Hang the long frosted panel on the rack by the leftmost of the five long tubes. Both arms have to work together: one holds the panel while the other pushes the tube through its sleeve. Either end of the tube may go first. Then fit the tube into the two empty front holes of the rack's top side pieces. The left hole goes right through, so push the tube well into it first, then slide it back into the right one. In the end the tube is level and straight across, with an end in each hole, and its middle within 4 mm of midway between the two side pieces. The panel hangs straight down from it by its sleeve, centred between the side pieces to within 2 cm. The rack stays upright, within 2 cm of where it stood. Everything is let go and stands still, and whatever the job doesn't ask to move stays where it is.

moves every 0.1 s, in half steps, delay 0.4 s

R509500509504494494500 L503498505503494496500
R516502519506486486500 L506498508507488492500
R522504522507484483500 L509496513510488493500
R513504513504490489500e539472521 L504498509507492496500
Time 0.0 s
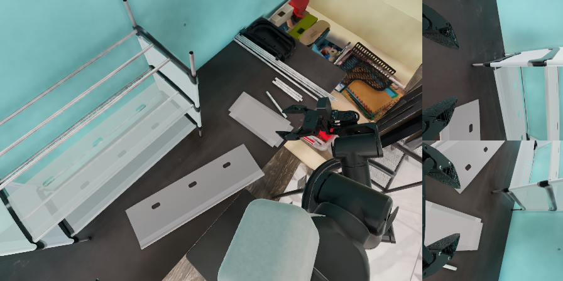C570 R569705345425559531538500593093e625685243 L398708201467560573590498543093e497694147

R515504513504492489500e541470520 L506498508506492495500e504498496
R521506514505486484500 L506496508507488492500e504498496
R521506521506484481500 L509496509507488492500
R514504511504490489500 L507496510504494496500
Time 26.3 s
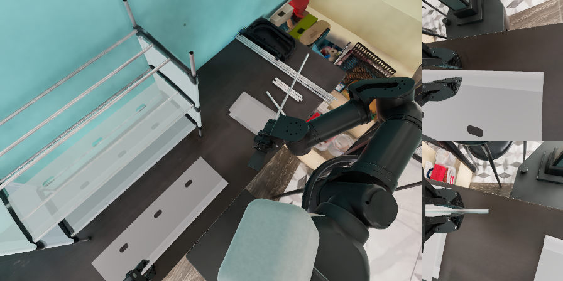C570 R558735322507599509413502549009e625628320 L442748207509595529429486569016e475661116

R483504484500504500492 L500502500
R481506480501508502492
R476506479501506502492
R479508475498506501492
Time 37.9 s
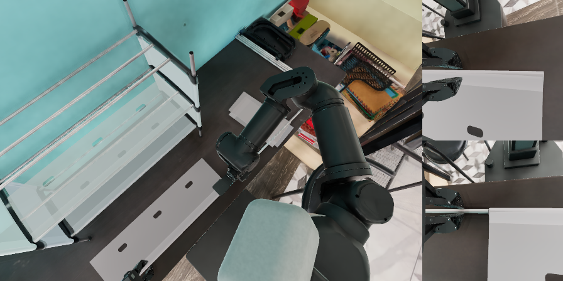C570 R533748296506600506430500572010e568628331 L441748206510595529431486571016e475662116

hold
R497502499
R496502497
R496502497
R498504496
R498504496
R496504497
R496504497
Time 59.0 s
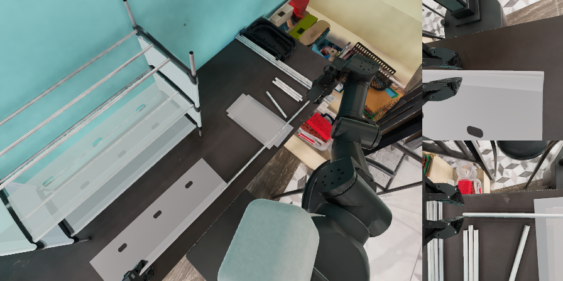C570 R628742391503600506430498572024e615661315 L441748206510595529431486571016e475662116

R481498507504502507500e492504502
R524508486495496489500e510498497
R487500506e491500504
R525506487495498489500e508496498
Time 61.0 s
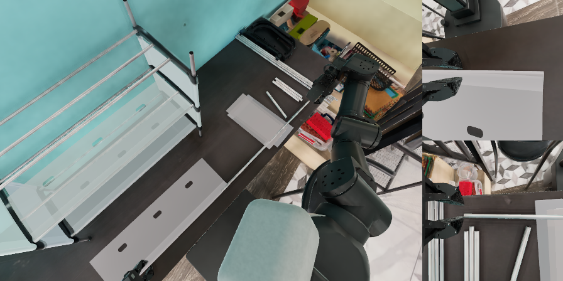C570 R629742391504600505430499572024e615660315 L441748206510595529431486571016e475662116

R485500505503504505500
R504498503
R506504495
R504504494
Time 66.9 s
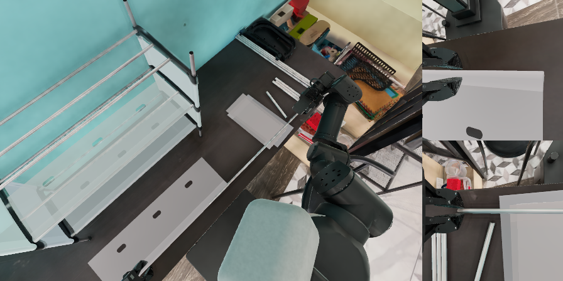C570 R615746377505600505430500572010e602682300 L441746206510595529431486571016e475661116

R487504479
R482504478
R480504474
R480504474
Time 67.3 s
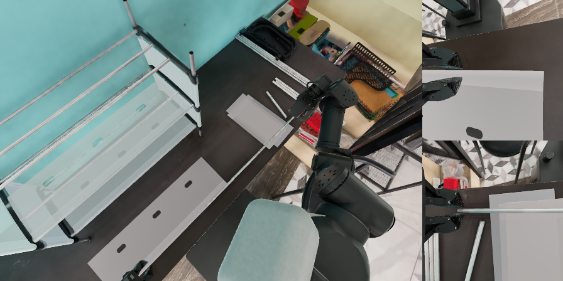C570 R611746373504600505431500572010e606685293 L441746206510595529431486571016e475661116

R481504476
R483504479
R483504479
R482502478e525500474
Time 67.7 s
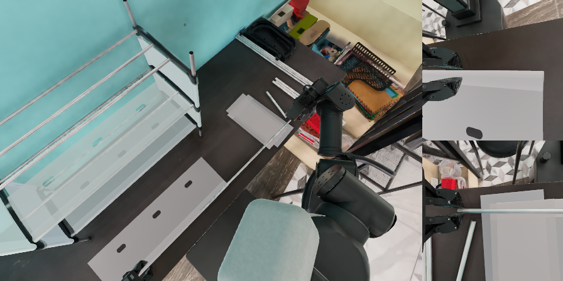C570 R607746369505600505430500572009e609687288 L441746206510595529431486571016e475661116

R479504475e527498473
R484502477
R481502476
R484502481e522494482
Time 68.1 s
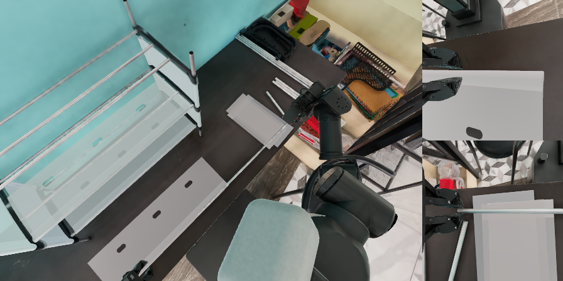C570 R603746366505600505431500572009e611688284 L441746206510595529431486571016e475661116

R484504481e532490484
R487502478
R479504475
R479502477e522492482
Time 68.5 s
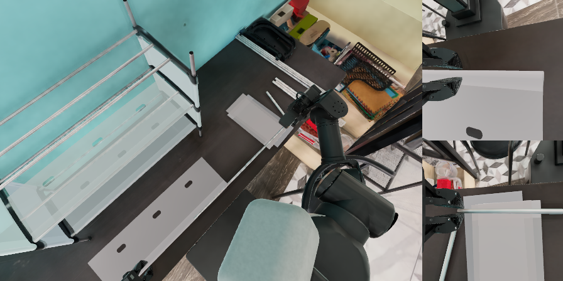C570 R599746362505600505430500572010e614688280 L441746206510595529431486571016e475661115

R479502477e533486486
R488502481
R487504482
R485502483e525486492
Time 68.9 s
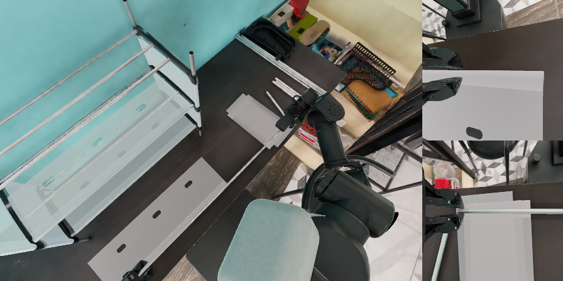C570 R595746358505600505430500572010e617688277 L441746206510595529431486571016e475661115

R484502481e535480494
R489502483
R489504483
R491502487e524482499
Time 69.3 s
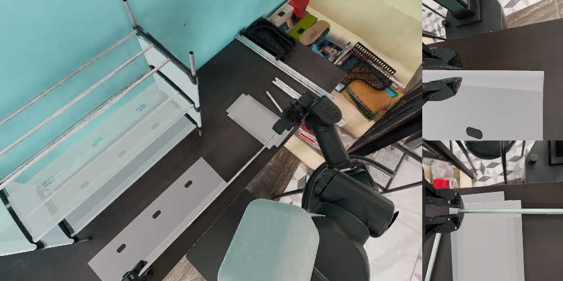C570 R592746355505600505430500572010e621686275 L441746206510595529431486571016e475661115

R491502487e532476502
R494500487
R494502487
R494502492e522480504
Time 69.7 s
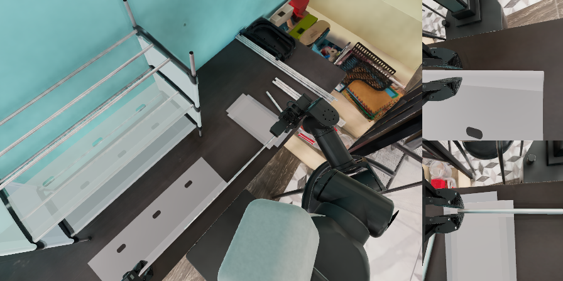C570 R589747352505600505430500572010e625684274 L441746206510595529431486571016e475661115

R495504489e529474508
R498502492
R498504492 L500502500
R495502494e519480506
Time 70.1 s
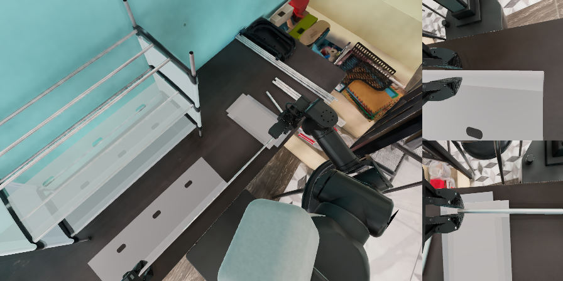C570 R587746350505600505430500572010e629681275 L441746206510595529431486571016e475661115

R494502492e522476509
R497502490
R495504489 L497502499
R494502492
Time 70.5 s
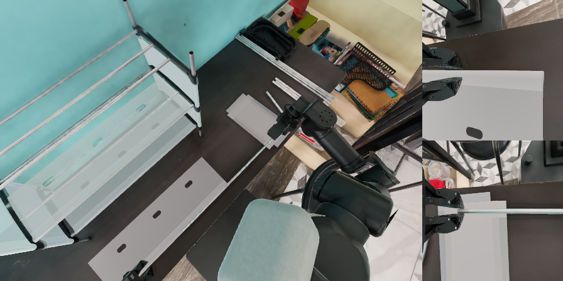C570 R587747349505600504430500572010e632678276 L441746206510595529431486571016e475661116

R494504492e518478509 L500502500
R494504492e522472513 L500504500
R498504492 L500504500
R498504492
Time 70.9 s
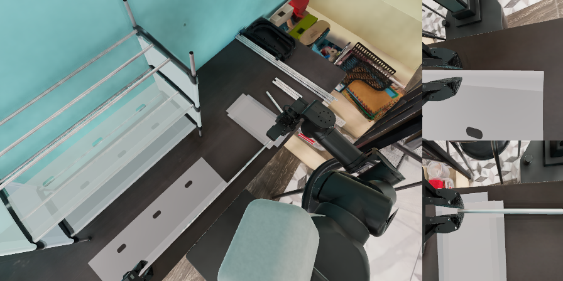C570 R586747348505600505430500572010e634675277 L441746206510595529431486571016e475661116

R500502496 Le506508504
Re508490503 Le505508502
Re508490503
hold
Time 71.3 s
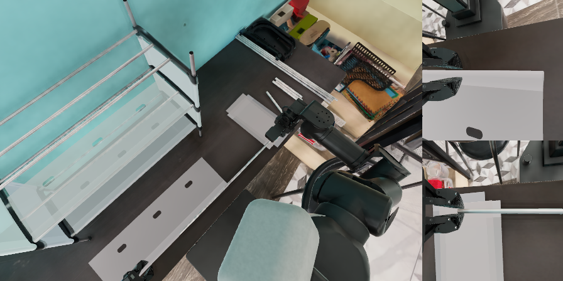C570 R585747347505600504430500572010e636672279 L441746206510595529431486571016e475661116

hold
hold
R499504498
R500506500
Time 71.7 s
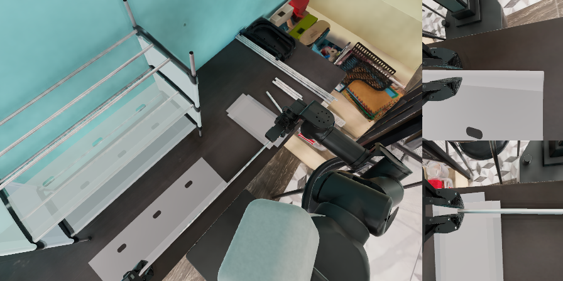C570 R585747347505600505430500572010e637671279 L441747206510595529431486571016e476662116

R500506500
R500508500e510484511
R501510502e511480513
R504510498
R509510500
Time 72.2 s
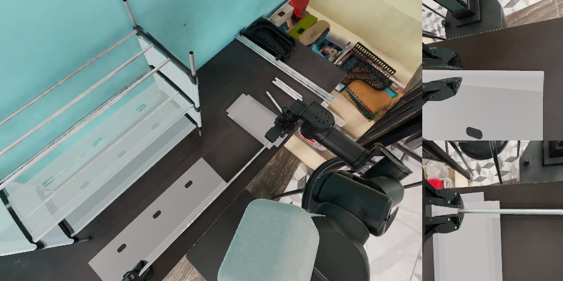C570 R584748347505600504430500571010e637671280 L441747206510595529431486571016e476662116

R513510503
R513508503
R514508506e509484509
R517510507e510480511
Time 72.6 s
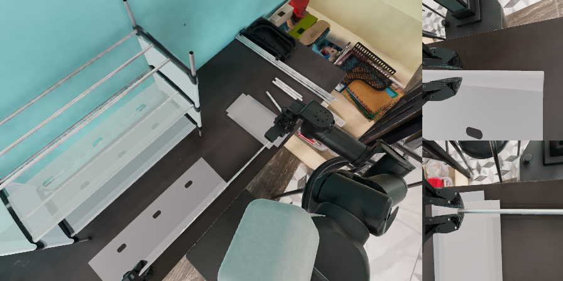C570 R584748348505600505430500571010e638669282 L441747206510595529431486571016e476662116

R519510506
R520510504
R520510504
R520510504
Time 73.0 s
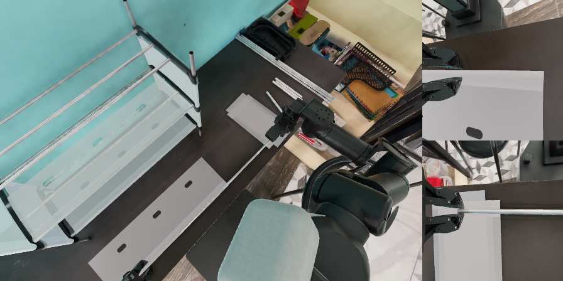C570 R584748348504600505429499571009e639667283 L441747206510595529431486571016e476662116

R520510504
R521510505
R521508505
R520510504e507486505
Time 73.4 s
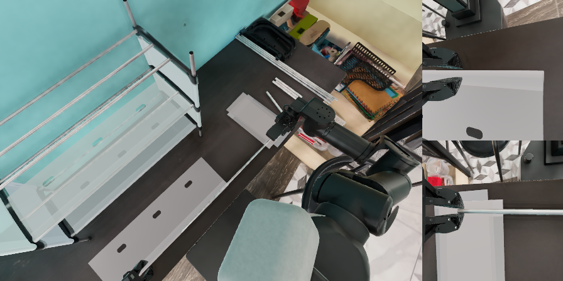C570 R585748350503600505429499570009e640666284 L441747206510595529431486571016e476662116

R520510504e509486504
R521510503
R521508503
R519510502
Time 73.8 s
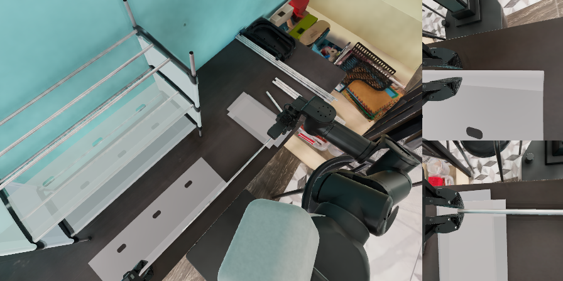C570 R586748351503600505429499571009e640665284 L441747206510595529431486571016e476662116

R515510499
R514510497
R514508497
R513508498
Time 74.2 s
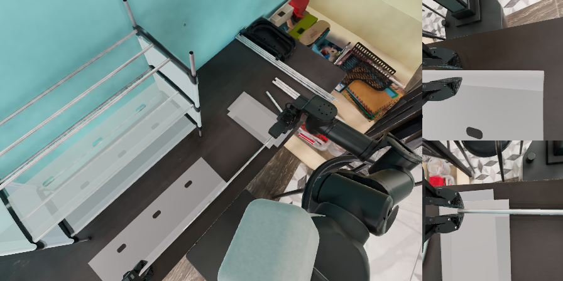C570 R587748352504600505429499571009e640664285 L441747206510595529431486571016e476662116

R512510496
R512510496
R512508496
R512508496
R512508496
R512508496
R512508496
R512508496
R512508496
R517508503
R521508507
R521500505 L500498500
R516494501 L500496500
R507490496 L500494500
R496488497 L500492500
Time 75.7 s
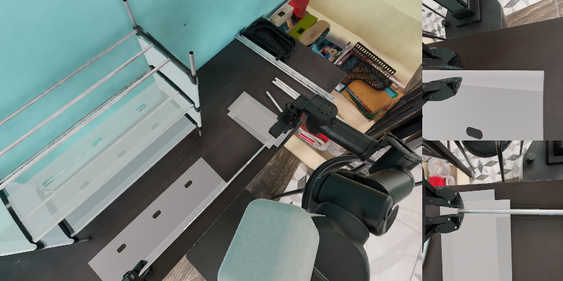C570 R588748353504600505429499571009e641663285 L441746206510595529431486571016e476662116

R487492488 L502494499
R482498482 L503498501
R479502479 L503498501
R487500488
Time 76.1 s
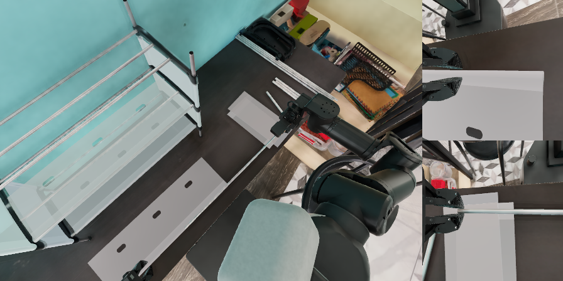C570 R590747352505600504430501571009e641663285 L441746206510595529431486571016e476662116

R486498489
R481498485e504494503
R477500480e504494503
R479500479
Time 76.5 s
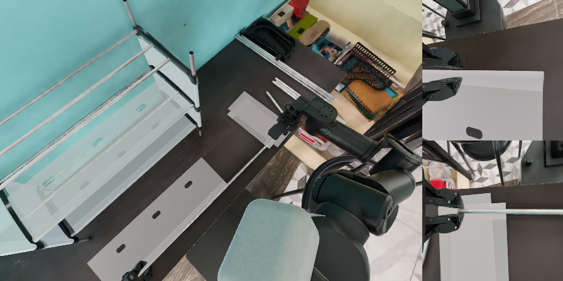C570 R587746349505600504430501571009e641663284 L441745206510595528431486571016e476662116

R479500481
R479500481
R478500482
R477500480
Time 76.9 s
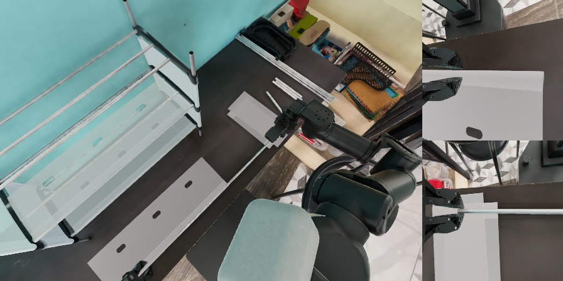C570 R584746346505600504430500572010e641663284 L441745206510595529431486571016e476662116

R475498481e502494508
R478498482e501490511
R480500483
R479502481
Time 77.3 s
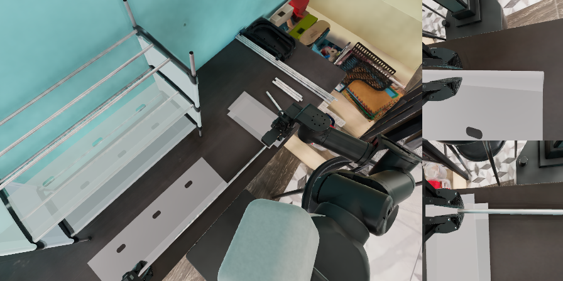C570 R580746342505600504430501571010e641664284 L441745206510595529431486571016e476662116

R477498480
R477498480
R478500482e498496510
R478500482e498494514
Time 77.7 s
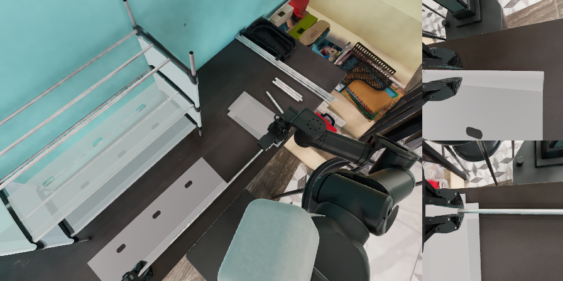C570 R576746338505600504430501572010e640664285 L441745206510595529431486571016e476662116

R476498483
R475498481
R475498481
R478500482
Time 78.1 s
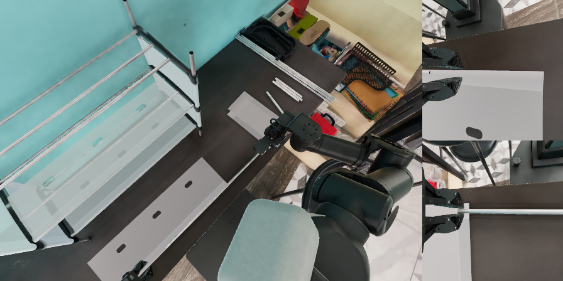C570 R572746333505600504430501572010e639665286 L441745206510595529431486571016e476662116

R478500482e495496516 L501502502
R477500480e495494521 L504502503
R478500482 L504504504
R478502482 L503504505
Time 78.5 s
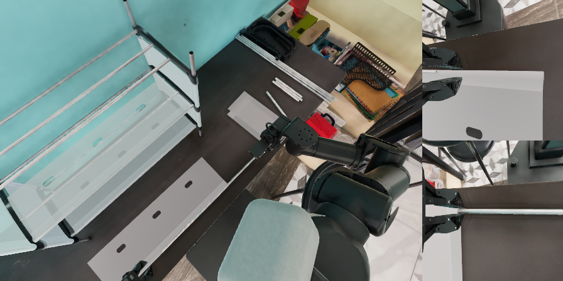C570 R567746329505600504430501571010e638666287 L441745206510595529431486571016e476662116

R478502482 L503502505
R475502481 L504502507
R475502481e487500518 L507502510
R475500481e488498521 L510502511
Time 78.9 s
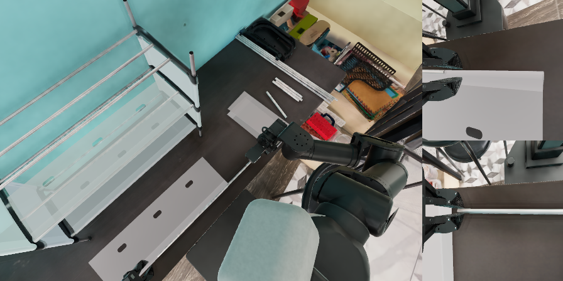C570 R563747325505600504430501572009e636666290 L442746206510595529431486571016e476662116

R478500482 L510502511
R478500482 L509502509
R477502480 L510502511
R475502481e483506515 L512502514
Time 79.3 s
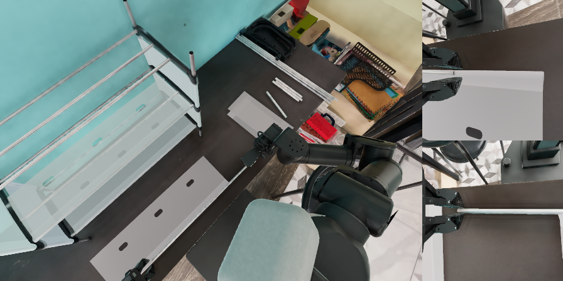C570 R559747321505600504430501572009e633669291 L443746208510595529431486571016e476663116

R475502481e482502518 L513502516
R476500483 L512502514
R478500482 L513502512
R478502482 L513502513
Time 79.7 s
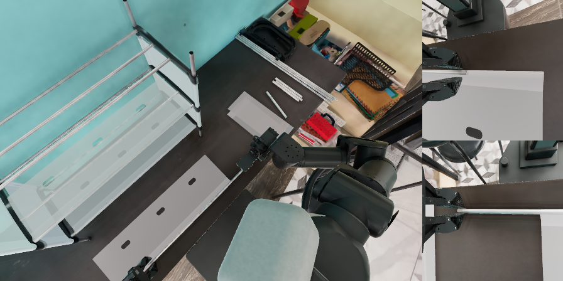C570 R555748317505600504430501572009e630671292 L445747210510595528431486571016e476664117

R478502482e481506512 L514502515
R477502480e479506517 L514502515
R479500484 L513502513
R479500484 L513502512
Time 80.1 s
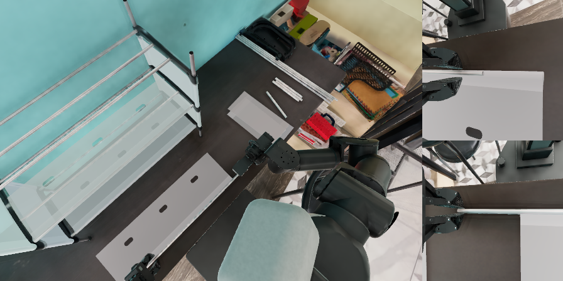C570 R551748313505600504430501571009e627673294 L447747212510595529431486571016e475665118

R487502491 L506502508
R487502493e486498516 L505500506
R487500491e484496521 L505500506
R484498490 L508500507
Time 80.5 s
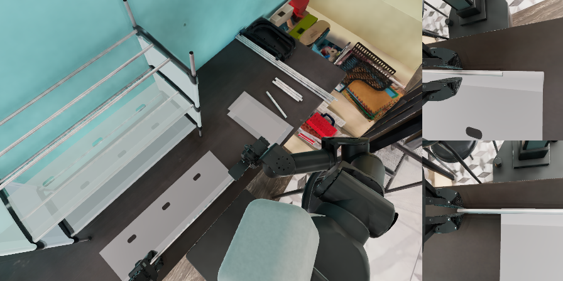C570 R547748309505600504430501571009e623675295 L450748215510595529431486571016e475667120

R486498489 L505500506
R487500491 L505500506
R489500492e486498516 L503500505
R490500494e486494521 L504500504
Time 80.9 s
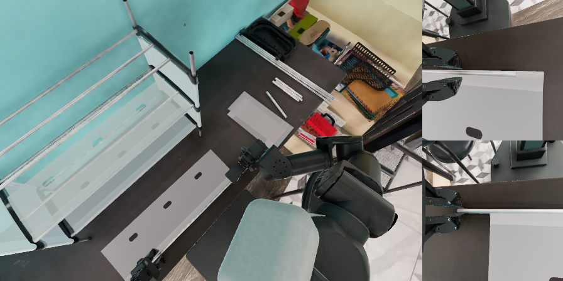C570 R544749307505600504430501571009e620676297 L451748216510595529431486571016e475668120

R490498498 L504500503
R489500496 L504500504
R491500496 L502500504
R494500496e487492520 L502500504
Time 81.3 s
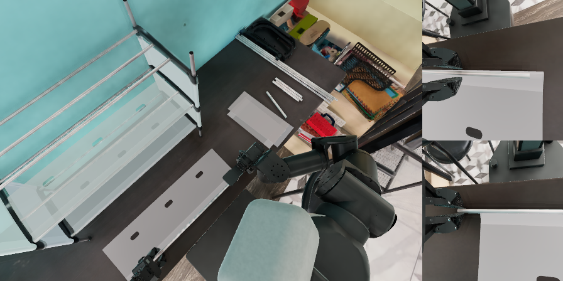C570 R542749304505600504430501572009e617677298 L452748217510595529431486571016e475669121

R495500498e487488524 L502500504e490496503
R494498501 Le490496503
R492500497 L501500502
R492500497 L502500504
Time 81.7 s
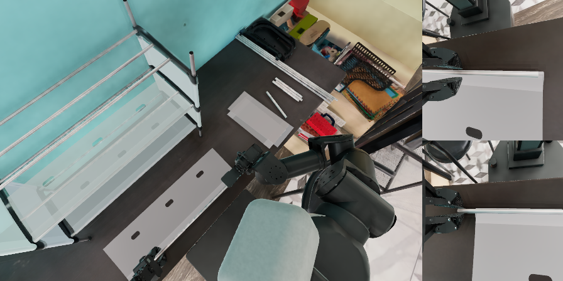C570 R540749303505600504430501571009e615677299 L453748218510595529431486571016e475669121

R493500495e486494516 L502500504
R494500496e486490521 L501502502
R494500501
R493500499
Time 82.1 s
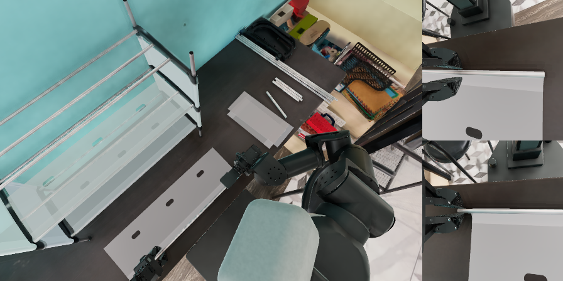C570 R539749302505600504430501571009e613676302 L453748218510595529431486571016e474669122

R494502496 L500504500
R495502498
Re493492513
Re493492513
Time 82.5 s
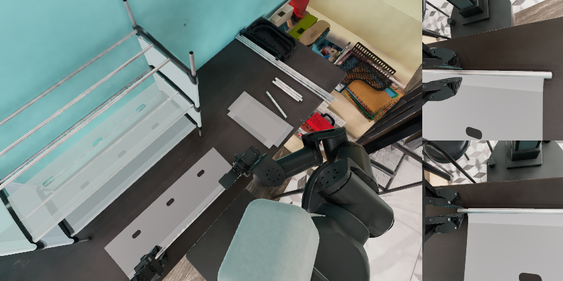C570 R538749301505600504430501571009e611676304 L454748219510595529431486571016e474669122

hold
hold
hold
L499502498499502498526
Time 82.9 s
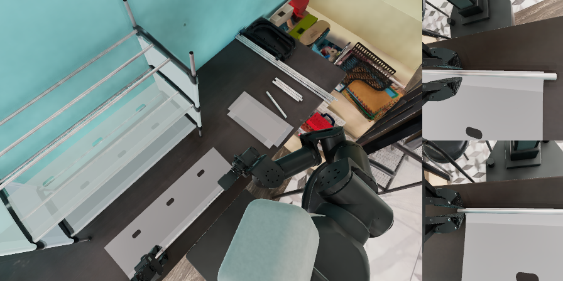C570 R537749300505600504430501571009e610676305 L454748219510595529431486571016e474669122

L499502498499502498526
L499500498500500500521
L501500497500500500508
hold
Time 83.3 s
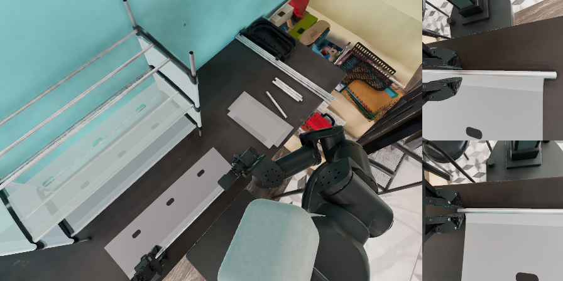C570 R537749300505600504430501571009e609676305 L454748219510595529431486571017e474669122

hold
hold
hold
L498488496
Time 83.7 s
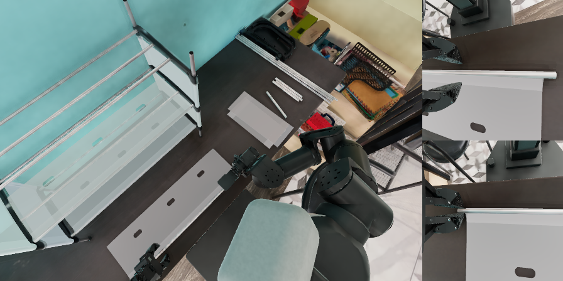C570 R537749300505600504430500571009e609676305 L454748219510595529431486571039e474669122

L497476495
L496468496
L496472496
R499490503504500504492 L496472500504498507500
R497478504509500509492e504486513 L497470504505498511500
R498472501510500511492e506484513 L503468505506498513500
